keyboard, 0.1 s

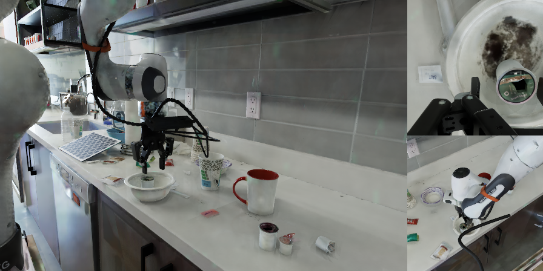R -149 282 826, 1 100 2, -76 2 -65, 60. Camera 366, 1 20 98, 100 -3 0

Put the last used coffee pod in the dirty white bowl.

> d12 s10
